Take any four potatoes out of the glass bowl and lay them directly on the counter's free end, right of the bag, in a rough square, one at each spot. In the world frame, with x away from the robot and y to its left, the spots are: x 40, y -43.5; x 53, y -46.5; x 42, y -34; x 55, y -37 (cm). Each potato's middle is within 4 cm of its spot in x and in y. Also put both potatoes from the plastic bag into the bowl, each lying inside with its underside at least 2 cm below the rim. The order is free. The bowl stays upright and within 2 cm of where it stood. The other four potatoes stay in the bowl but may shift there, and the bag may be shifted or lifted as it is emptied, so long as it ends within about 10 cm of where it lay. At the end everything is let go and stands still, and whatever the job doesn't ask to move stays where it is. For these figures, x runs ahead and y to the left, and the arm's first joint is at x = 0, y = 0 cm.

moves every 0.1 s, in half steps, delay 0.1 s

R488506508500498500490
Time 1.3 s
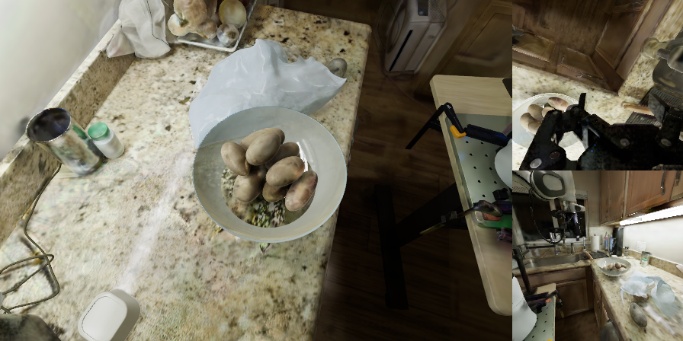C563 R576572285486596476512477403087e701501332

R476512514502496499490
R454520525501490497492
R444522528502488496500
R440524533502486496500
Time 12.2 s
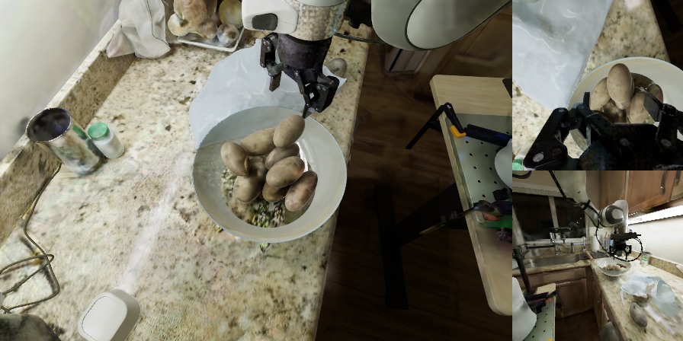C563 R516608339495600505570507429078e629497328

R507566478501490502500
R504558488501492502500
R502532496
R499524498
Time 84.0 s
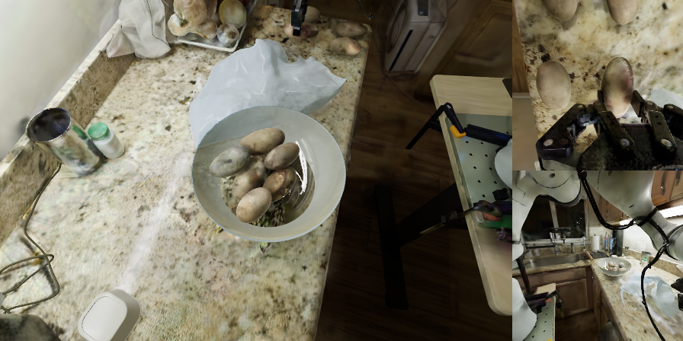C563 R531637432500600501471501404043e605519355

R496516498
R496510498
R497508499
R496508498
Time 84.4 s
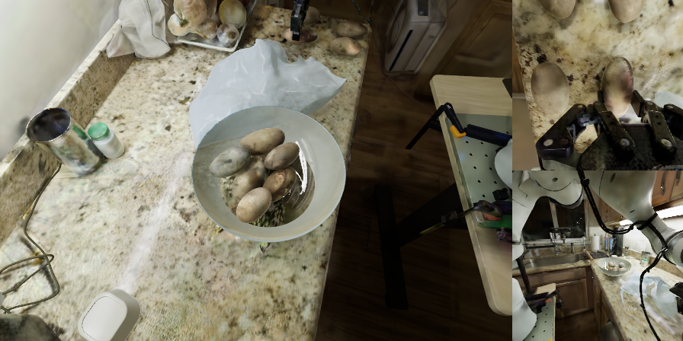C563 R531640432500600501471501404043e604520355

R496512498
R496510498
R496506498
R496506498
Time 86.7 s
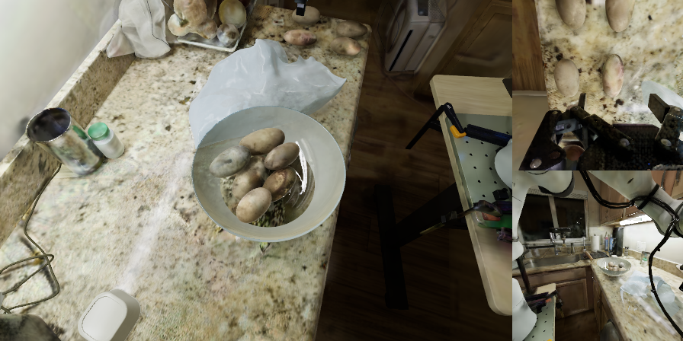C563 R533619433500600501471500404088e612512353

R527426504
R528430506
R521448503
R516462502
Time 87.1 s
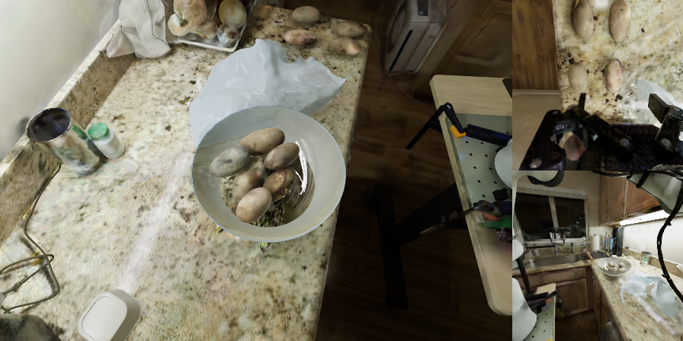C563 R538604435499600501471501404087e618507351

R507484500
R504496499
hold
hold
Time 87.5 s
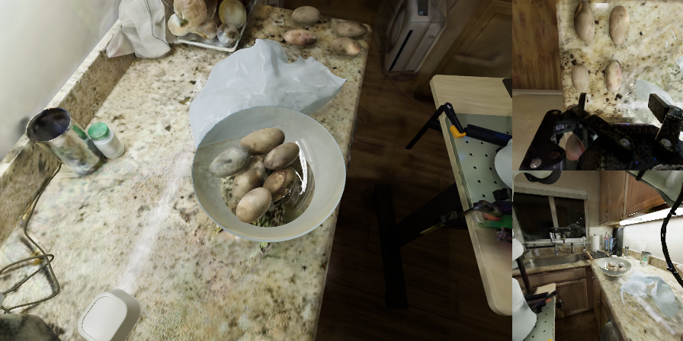C563 R539601435500600501471500404087e620506351

hold
hold
hold
hold
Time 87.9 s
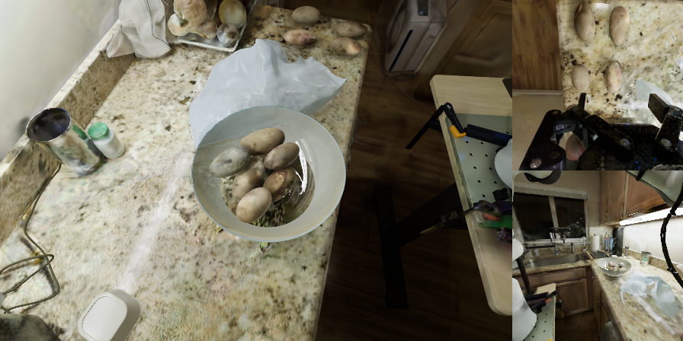C563 R539601435500600501471501404087e620506351

hold
hold
hold
hold
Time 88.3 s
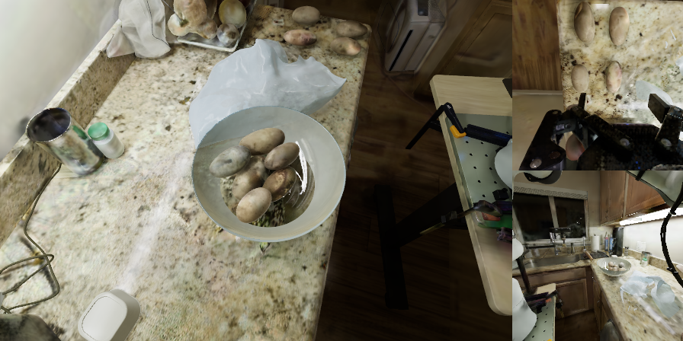C563 R539601435500600501471501404087e620506351

hold
hold
hold
hold
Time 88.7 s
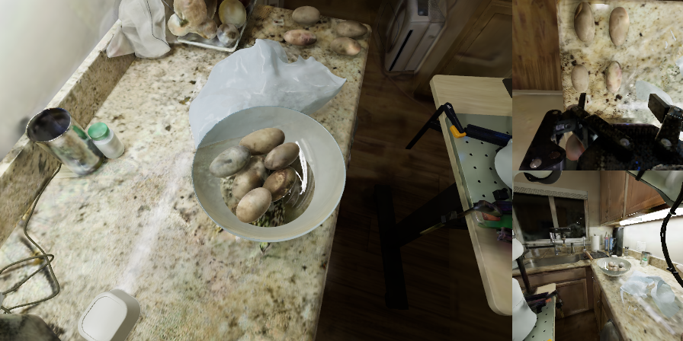C563 R539601435500600501471501404087e620506351

done
